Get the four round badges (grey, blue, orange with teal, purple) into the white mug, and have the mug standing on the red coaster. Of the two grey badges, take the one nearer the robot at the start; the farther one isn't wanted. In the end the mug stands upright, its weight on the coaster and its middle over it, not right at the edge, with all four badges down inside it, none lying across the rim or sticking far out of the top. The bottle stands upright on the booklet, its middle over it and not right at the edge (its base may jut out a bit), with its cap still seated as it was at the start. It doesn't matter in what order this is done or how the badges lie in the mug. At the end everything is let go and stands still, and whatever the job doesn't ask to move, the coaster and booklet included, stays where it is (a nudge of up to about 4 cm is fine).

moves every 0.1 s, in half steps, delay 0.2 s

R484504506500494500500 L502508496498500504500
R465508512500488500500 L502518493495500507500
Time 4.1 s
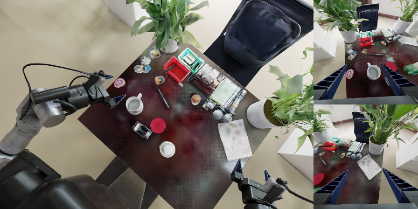C577 R595666229533556576592499460104e544640121 L459668312568557547556502417104e369642234

R448514516503484500500 L505522488494502508500
R440516520503484500500 L504526486494502508500
R436518518501486502500 L505530485494502508500
R436514518502486499500 L507534484494502508500
R434516515502484499500 L507536484494502508500
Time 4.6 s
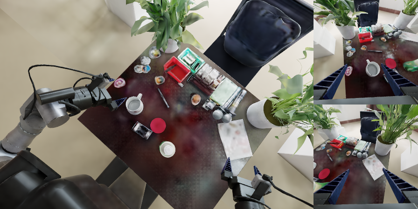C577 R585669233525556579595500470104e541641120 L459673309564563544556502417104e370643236

R433516511501484502500 L506536482494502508500
R433516505501486502500 L506536482494502508500
R432516503501486502500 L507536484494502508500
R432518498501484502500 L507536484494500508500
R434516494503484500500 L506534482494500508500
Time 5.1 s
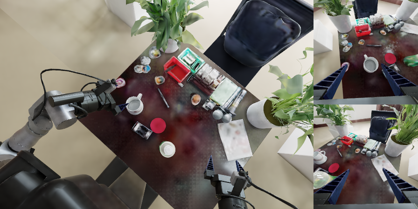C577 R568673235514555583599500483104e537643118 L460682305559570540554502416104e371645237

R434516491503486500500 L506534482494502508500
R431516491501486502500 L505536485494502508500
R431518491501486502500 L507534486494502508500
R434516491501486502500 L507532486494500508500
R434516491501486502500 L506528489494500508500
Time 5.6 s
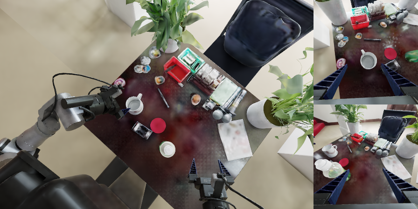C577 R551677233503553585600500497104e531642113 L461691301554576536553502415104e374647239

R434516491502484499500 L506526492494502508500
R433516489500484500500 L505522496494502508500
R433516489501486502500 L505520496494502508500
R437516491503486500500 L505518496494502508500
R443516491501486502500 L503516497495500507500
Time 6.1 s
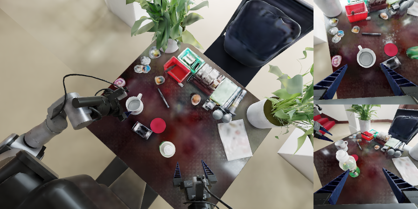C577 R534681231491552585599500510104e526640109 L462698299548582531552501415104e378649242

R466510495500490500500 L503508500
R473510497500490500500 L503508500497500505500
R470512496501488502500 L502510499494502508500
R479510497501492502500 L503506500497502505500
R486512499500492500500 L503506500497500505500
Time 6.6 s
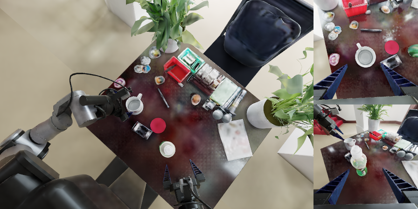C577 R523685230482551584598500521104e525639107 L463701298543586527552501415104e381650246

R484512500500490500500 L502510499495500507500
R489510499500492500500 L501506502
R492510499502492499500 L501506502497502505500
R493510501502490499500 L503508500495502507500
R494512500500490500500 L504506502497500505500
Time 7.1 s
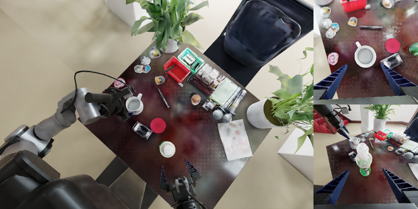C577 R519687229475551583596500529104e528637107 L463703298539589524551501414104e383651250

R498512501500492500500 L503506500497500505500
R498512501500492500500 L503506500497502505500
R498510501500492500500 L501506502
R501508502500494500500 L500504500497500503500
R501506502
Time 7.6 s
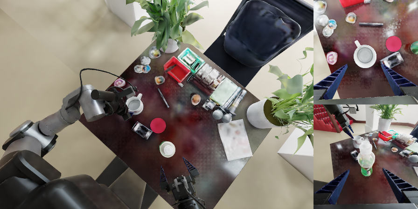C577 R517690229468550581593500536104e533636109 L463705299535591521550500414104e386651254

hold
hold
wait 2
R494510518 L511514504
R489520536 L522528507
R482526547 L525538508
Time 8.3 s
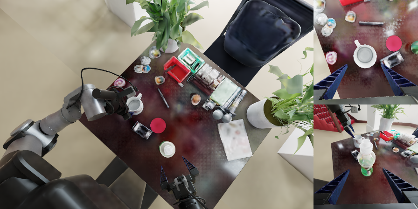C577 R517691231467550580592500538104e535638112 L464706299534592520551500414104e388651254

R481528545 L521540509
R487518527 L511526504
R489514520 L507518502
R491516523 L510520505
R490512522 L508520503
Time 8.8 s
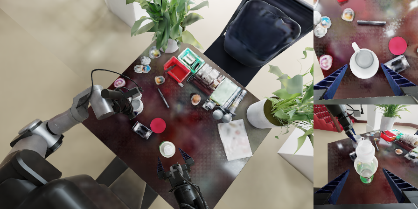C577 R514696240467550580592500538104e532646119 L468714300534592520551500414104e391653255

R492510515 L507514502
R495506507500500500460 L504508502500500500472
R498504501500500500460 L503502500500500500472
R500502500500500500468 L503500500500502500483
R500500500500500500487 L503500500500502500487
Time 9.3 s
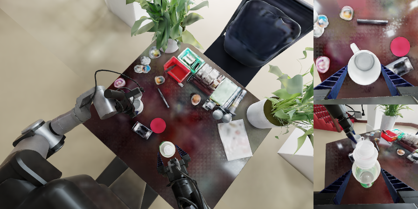C577 R512699243467550580592500538080e531650123 L469717301533592519551500414091e393654254

R500500500500500500489 L503500500500500500487
R500500500500500500489 L500500500502500499487
R500500500500500500489
R500490500 L500488500
R500480500 L500480500
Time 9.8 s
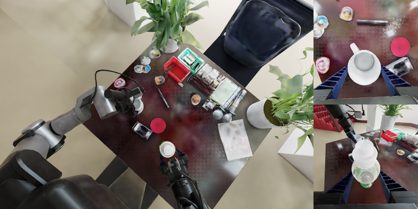C577 R512699243467550580592500538068e531649123 L469717301534592520550500414089e393654255

R498468501 L503468503
R500466500 L504462505
R500478500 L505474506
R500492500 L502488506
L501496504
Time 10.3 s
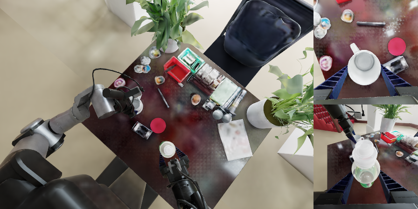C577 R512693244467550580592500538068e531649122 L469712301533592519550500414089e393653256

L501496504
L503496503
L503496503
L501496502
hold
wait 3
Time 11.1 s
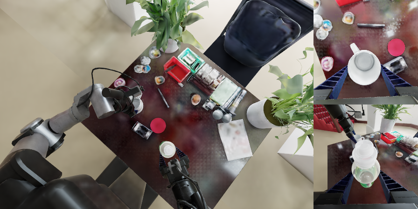C577 R512693244467550580592500538068e531649122 L469711301534592520550500413089e393653256

R528492502500508500490 L503484497500506500490
R555486506500514500490 L508470493500510500490
R569488509500516500490 L516462491500512500490
R572496510500514500490 L522462486500512500490
R560500509500512500490 L521468490502510499490
R563500509500512500490 L525476483500510500490
R569500509500512500490 L532480475500510500490
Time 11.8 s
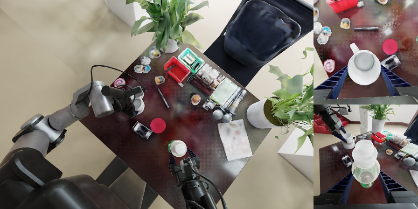C577 R526691245476550583596500528068e533648122 L472704299535592517543500410089e394652260

R563500509500512497490 L532482475500510500490e514490525
R562500510502512499490 L533488474500510500490e512488526
R569500512500514500490 L536492474501510502490
R563500509500512500490 L533494474500510500490
R562500508500510500490 L533498474500510500490
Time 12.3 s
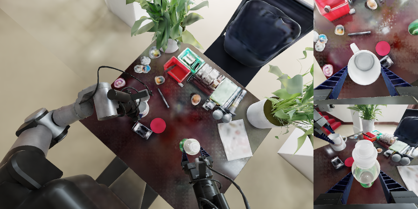C577 R542691247485550585599500517068e537647124 L479699293536592514536500407089e398650265

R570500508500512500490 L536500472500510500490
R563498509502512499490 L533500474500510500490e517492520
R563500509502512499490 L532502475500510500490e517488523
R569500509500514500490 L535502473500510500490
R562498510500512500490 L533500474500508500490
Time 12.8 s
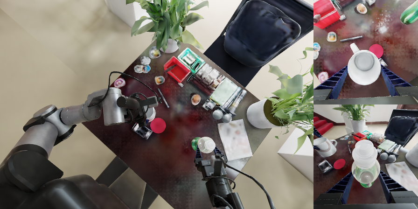C577 R558691249494550586600500507068e540647127 L488699287538592511528500404089e404651268

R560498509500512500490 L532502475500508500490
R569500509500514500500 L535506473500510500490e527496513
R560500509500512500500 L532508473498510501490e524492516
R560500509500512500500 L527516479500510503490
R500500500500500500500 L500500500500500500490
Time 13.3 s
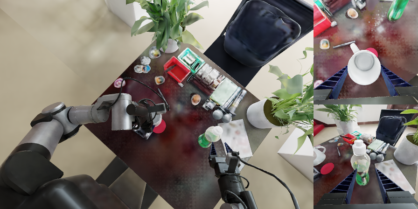C577 R574691251504550586600500496057e544647131 L497699280539592508520500402089e410650270

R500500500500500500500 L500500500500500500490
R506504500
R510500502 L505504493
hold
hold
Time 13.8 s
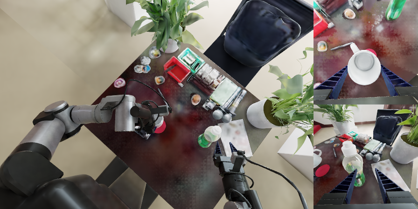C577 R579691252506550586600500493057e545646133 L498700279538592507518500402089e412650271

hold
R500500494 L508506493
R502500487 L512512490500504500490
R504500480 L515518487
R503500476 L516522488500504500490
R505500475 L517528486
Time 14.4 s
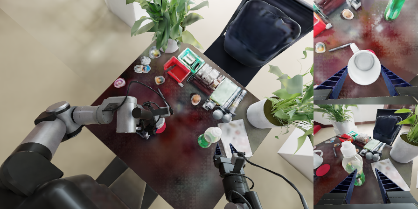C577 R579691249506550586600500493057e544646131 L500702278538592507517500401089e413651270

R505500475 L517532486500504500490
R503498476 L512534487
R502498477 L508534491498504501490
R503498479 L502530493
R505500478 L499526496
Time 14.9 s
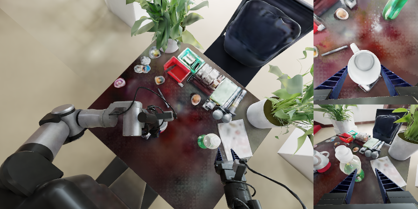C577 R580691243506550586600500493057e543644126 L504710275539592505513500401089e416653268

R505500472500500500540 L499522496500504500490
R504500468500500500540 L499520496
R488494471500498500533 L497516497
R472490477500494500513 L497514500
R467488483502494499500 L499512498
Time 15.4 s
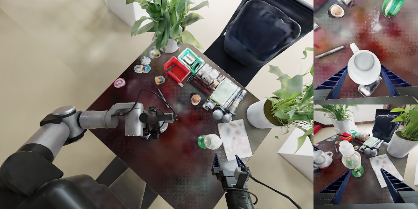C577 R580691237506550586600500493095e542641121 L505714275539592505511500401089e416653267

R470492486500494497500 L497512497
R477492491499494498500 L499508496
R481492493500494500500 L497504497
R482494494500494500500
R484496493500494500500
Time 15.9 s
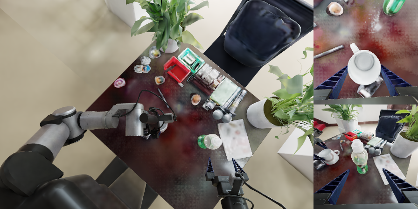C577 R573688234502550587600500498103e540639116 L505716274539592505511500401089e415654267

R483494496500494500500
R485496495500494500500
R490498498 L499502498500502500515
L500502500500502500515
L498502501498500501511
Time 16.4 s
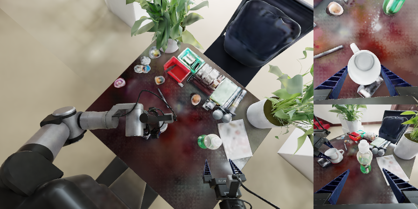C577 R569687232497550587600500503103e539638115 L505716274539592504511500401090e415654266

L498502501
hold
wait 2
L490472501
L480446499
L477434510502496496500
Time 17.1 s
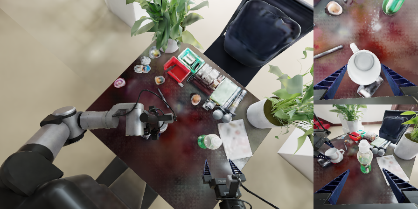C577 R569687232497550587600500503103e539638115 L504716274538592504510500401102e415653267

L470440520502492496500
L473460518500492497500
L479484534502490496500
L475500553502488496500
L475506553500490497500
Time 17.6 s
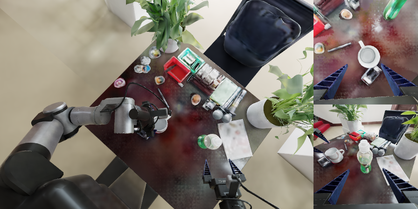C577 R568687232497550587600500503103e539638115 L498703278540591507515501401102e409650270

L480510554500488497460
L485514563502486496460
L486514557502488499470
L493514556500490497489
L501514565502488496500
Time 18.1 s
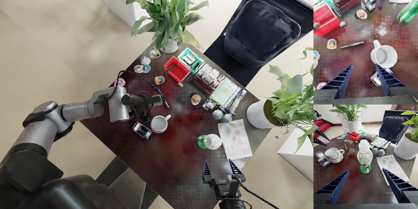C577 R568687232497550587600500503103e539638115 L494704293543590513526502403066e404648271

L500512561503488497500
L506510559502488496500
L512512563500488494500
L510510557500490497500
L510512557500488497500
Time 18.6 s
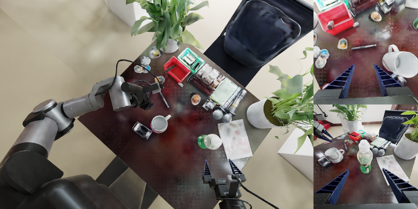C577 R568687232497550587600500503103e539638115 L494707309544588519535502406060e405647272

L514512565502488496500
L510510557502490496500
L511512556502488496500
L512518561502486496500
L512516553502490496500
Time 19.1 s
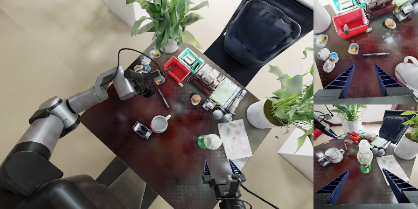C577 R568687232497550587600500503103e539638115 L496710325545586524544502410060e411646275

L513528549502488496500
L518538548500486494500
L514536538500490497500
L512532526500490497500
L513530518500488497500
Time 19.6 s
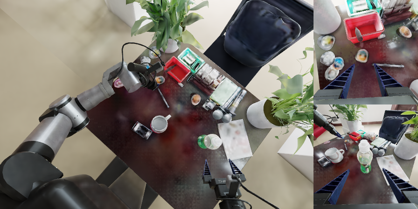C577 R568687232497550587600500503103e539638115 L500717338545584531554502416060e420646276

L510530512500490497500
L507516508
L504514505500492497500
L507514505502490496500
L507516502500492497500
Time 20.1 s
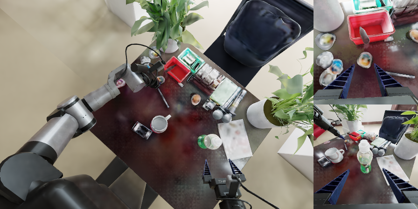C577 R568687232497550587600500503103e539638115 L502723343545582535560501420060e426646275

L504512502500494497500
L505508503500494497500
L504510502500492497500
L504510502500492497500
L506510500500494497500
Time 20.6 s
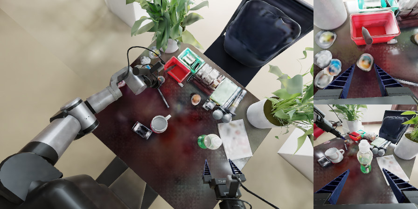C577 R568687232497550587600500503103e539638115 L503726344544581539566501425060e429647274

L504510502502494499500
L506504500
L504502499
hold
hold
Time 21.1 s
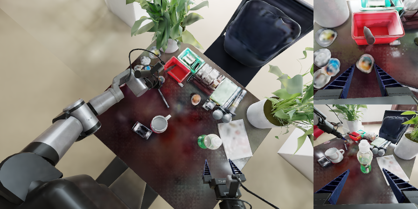C577 R568687232497550587600500503103e539638115 L504728345543580542569501428060e431648273

L503500497
L503500497
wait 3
L503502500
L506506500
L506510500
L506510500
L503508500
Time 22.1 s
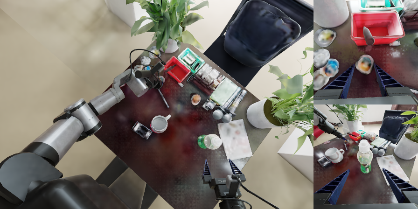C577 R568687232497550587600500503103e539638115 L505729345543580542569500428060e432648273

L502508499
L499510498
L499512498
L500508500
L502508499
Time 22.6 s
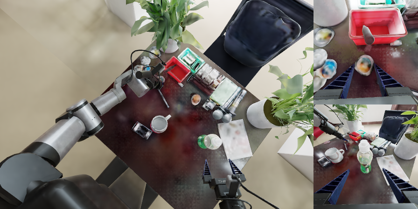C577 R568687232497550587600500503103e539638115 L505731345543580542569500428060e434648273

L500510500
L499510498
L499510498
L499512498
L500500500
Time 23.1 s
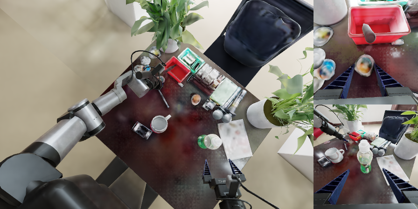C577 R568687232497550587600500503103e539638115 L506732345544580542569500428060e435647273

L500500500500500500500
hold
L497504500
L496504498
L496504498
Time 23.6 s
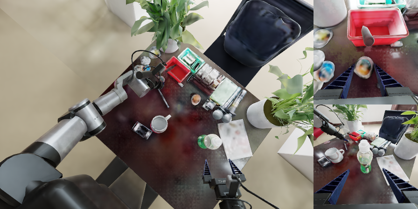C577 R568687232497550587600500503103e539638115 L507732345544579543569500428060e436647273

R496510517 L493506498
R493520535 L489506496
R492528552 L489504496497500503500
R494532558 L487504498
R494530558 L489504499
R497530555 L492504499
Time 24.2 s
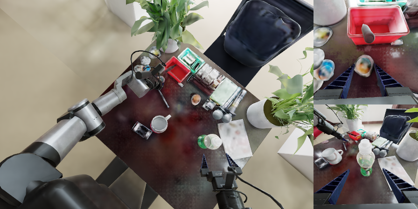C577 R567692240497550586600500503103e540642121 L506732345544580542569500428060e435647273

R499524545 L494504500
R500518534 L494504500
R500512524 L494504500
R500510518 L494504500
R501504510500500500460 L494504500500500503475
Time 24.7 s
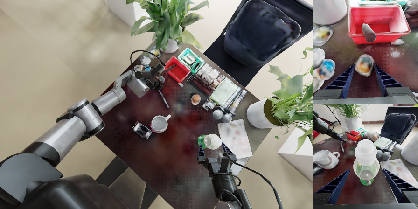C577 R566698251497550587600500504103e541648131 L505732345544580542569500428060e435647273

R501502504500500500460 L497504500500500503475
R501500502500500500468 L499502498500500500485
R500500500500500500487 L499502498500500500488
R498500501500500500489 L497502497500500500488
R498500501500500500489 L499502498500500500488
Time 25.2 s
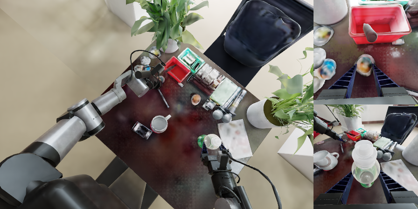C577 R567699253497550587600500504069e541649133 L505732345543580542569500428048e435647273

R500500500500500500489
R500494500 L499492498
R500488500 L499482498
R501480502 L501468502
R501478502 L510456505
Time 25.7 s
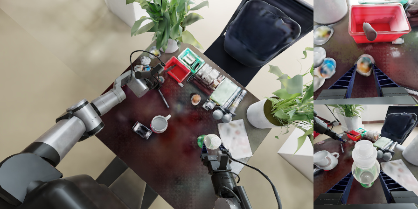C577 R566698253497550586600500504069e542649133 L504732344543580541569500428048e433648273

R501476502 L510454505
R503474500 L508454506
R503484500 L507470505
R500494500 L507484505
L505492503
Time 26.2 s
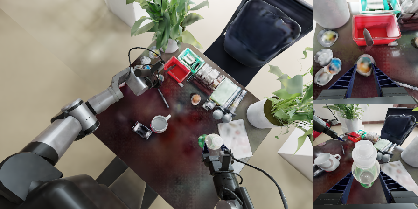C577 R566694253497550586600500504069e543648133 L504724344543581541569500428048e429648273

L505492503
L507492505
L507490505
L505492503
L504494502
hold
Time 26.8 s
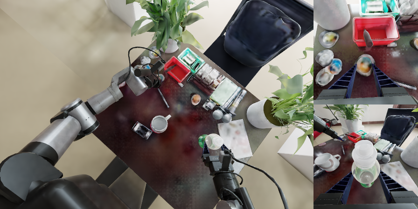C577 R566693253497550586600500504069e543648132 L504723344543580541569500428048e428648273

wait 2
R515494503500506500490 L505484475499508493490
R528488502500510500490 L509468450497518484490
R524488503502508499490 L507474449497518487490
R528492505502508499490 L505474451498516489490
R536496506501508502490 L510468441497516484490
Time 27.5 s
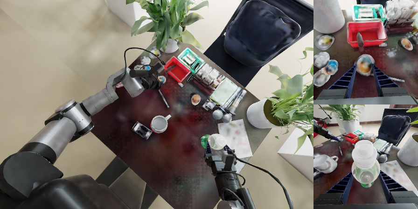C577 R570692253501550586600500499069e543648133 L506719338552577537563495423048e422650272

R544496505500510500490 L506466437497518484490
R530498504500506500490 L504478459499512490490
R527500503500506500490 L506478461499510490490
R538502504500508500490 L508470445497516487490
R544498505500510500490 L508464435498518486490
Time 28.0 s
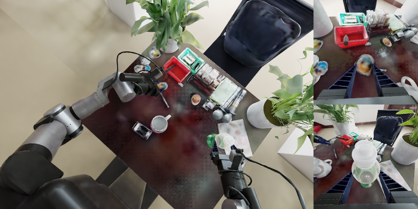C577 R578691254507550586600500492069e544648135 L508711326565571528552486415048e411651269

R528498505500506500490 L503478461501510492490
R527500503500506500490 L506478458498512491490
R535502504500508500490 L508470445497516487490
R544500505500510500490 L509464437497518484490
R530500504501506502490 L503480458498510491490
